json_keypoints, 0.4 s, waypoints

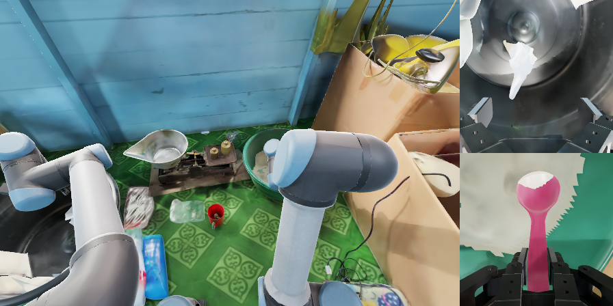R 531 -298 174, 6 -58 -81, 11 -80 58, 19. L 376 678 362, 15 31 -94, 5 94 33, 85. Camera -43 71 1008, 66 -4 -75, -4 -100 1
{"right": {"points": [523.8, -228.1, 271.3, 528.7, -282.2, 162.5, 533.0, -313.4, 185.2]}, "left": {"points": [358.3, 640.6, 474.3, 378.9, 727.8, 378.8, 373.2, 629.0, 344.7]}}

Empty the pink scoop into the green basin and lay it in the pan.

{"right": {"points": [562.1, -204.4, 275.1, 550.5, -276.5, 179.3, 554.9, -291.3, 192.1]}, "left": {"points": [358.3, 640.7, 474.2, 378.9, 727.9, 378.8, 373.2, 629.0, 344.7]}}
